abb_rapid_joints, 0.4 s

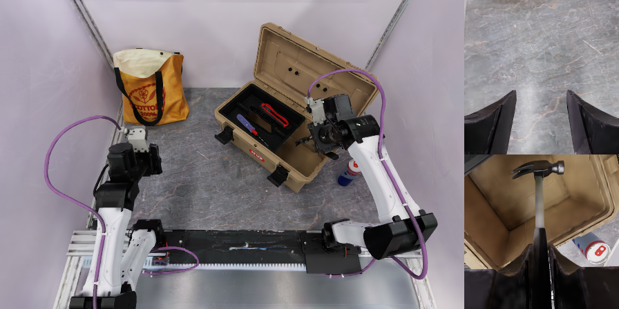R joints 12 73 78 -66 3 -9, 266 -252 228, 49 8 -87, 35 -93 11, 18. L joints 1 37 45 -41 0 1, 229 310 213, 84 2 -55, 2 -100 0, 56. Camera -166 9 954, 49 3 -87, 1 -100 -3
T_ROB_R: MoveAbsJ [12.4,73.0,78.3,-66.1,2.6,-9.2], vmax, fine, tool0;
T_ROB_R: g_MoveTo 18.0;
T_ROB_L: MoveAbsJ [1.4,36.5,44.5,-41.0,0.3,0.5], vmax, fine, tool0;
T_ROB_L: g_MoveTo 56.0;

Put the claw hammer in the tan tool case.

T_ROB_R: MoveAbsJ [15.8,77.7,71.3,-54.5,2.7,-2.3], vmax, fine, tool0;
T_ROB_R: g_MoveTo 0.0;
T_ROB_L: g_MoveTo 56.4;
